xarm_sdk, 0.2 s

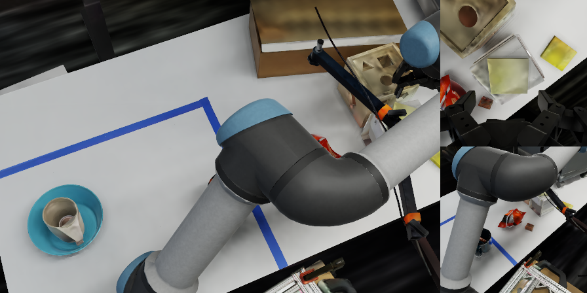R 302 -670 230, -9 9 -99, -70 -71 -1, 85. Camera -128 6 1235, 44 -19 -88, -39 -92 0
arm.set_servo_cartesian([302.3, -670.3, 230.0, -179.7, 7.3, -44.4])
arm.set_gripper_position(848)

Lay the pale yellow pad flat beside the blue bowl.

arm.set_servo_cartesian([304.5, -672.9, 205.8, -179.6, 8.1, -44.9])
arm.set_gripper_position(850)
